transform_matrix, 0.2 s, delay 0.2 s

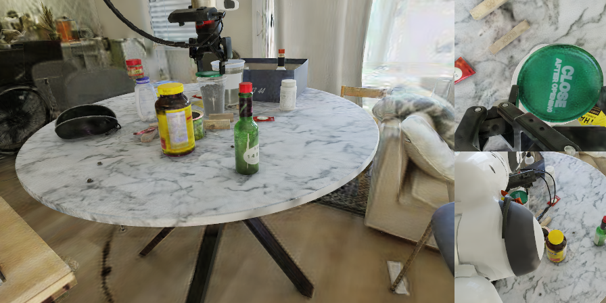R 722 -96 134, -3 0 -100, -3 100 0, 85. Camera 85 -659 280, 70 56 -44, 61 -79 -5
matrix: -0.999 -0.027 -0.029 0.722 -0.027 1.000 -0.003 -0.096 0.029 -0.003 -1.000 0.134; gripper: 0.085

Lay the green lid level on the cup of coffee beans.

matrix: -0.999 -0.036 -0.005 0.730 -0.036 0.999 0.000 -0.098 0.005 0.000 -1.000 0.131; gripper: 0.045
